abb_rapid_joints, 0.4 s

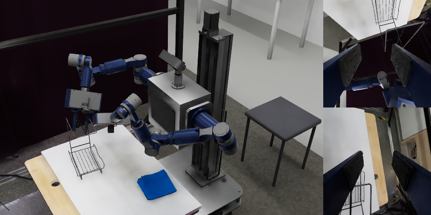R joints -1 86 53 -76 61 106 -31, 556 -50 355, 42 41 -81, 91 -13 40, 46. L joints -153 -132 95 -93 -36 129 -139, 433 -37 348, -8 -74 -66, 95 -26 17, 46. Torso joints 277. Base. Head 0 48. Camera 985 1291 1402, -45 -69 -56, -84 54 0
T_ROB_R: MoveAbsJ [-0.5,85.5,52.7,-75.7,60.7,105.6,-31.5], vmax, fine, tool0;
T_ROB_R: g_MoveTo 45.5;
T_ROB_L: MoveAbsJ [-152.9,-132.3,95.4,-93.3,-35.6,128.7,-139.3], vmax, fine, tool0;
T_ROB_L: g_MoveTo 45.9;
Set_torso [277.2];
Set_base [0.0,0.0,0.0];
Set_head [0.0,48.0];

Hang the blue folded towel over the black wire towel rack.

T_ROB_R: g_MoveTo 46.5;
T_ROB_L: MoveAbsJ [-147.7,-126.8,100.5,-99.1,-36.3,128.4,-142.2], vmax, fine, tool0;
T_ROB_L: g_MoveTo 46.5;
Set_head [0.0,47.8];
